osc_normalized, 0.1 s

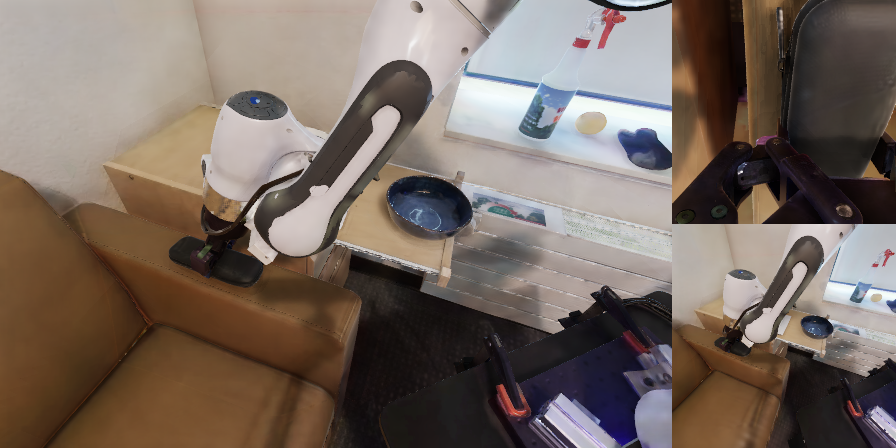R 516 487 -9, 13 33 -93, -77 63 12, 55. Camera 83 430 492, 65 -28 -71, -34 -94 5

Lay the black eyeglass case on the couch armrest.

[0.002, 0.000, -0.011, 0.000, 0.000, 0.000, 0.65]
